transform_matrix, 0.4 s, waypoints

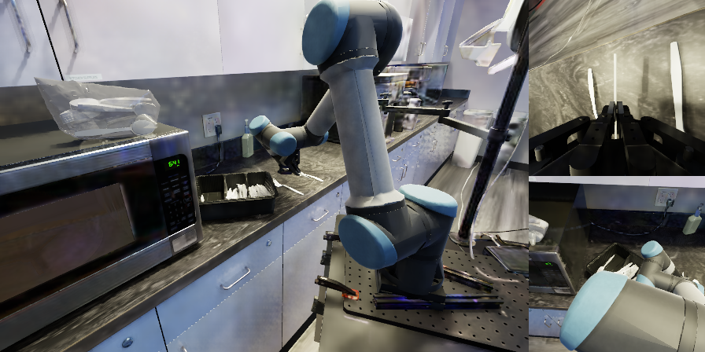R 367 -402 68, -41 -48 -78, 46 63 -63, 3. Camera 192 589 493, 28 -87 -41, -95 -30 -2
matrix: -0.792 0.456 -0.406 0.367 0.610 0.628 -0.483 -0.402 0.035 -0.630 -0.776 0.068; gripper: 0.003

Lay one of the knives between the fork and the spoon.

matrix: -0.754 0.504 -0.422 0.357 0.657 0.578 -0.484 -0.407 0.000 -0.642 -0.767 0.058; gripper: 0.000
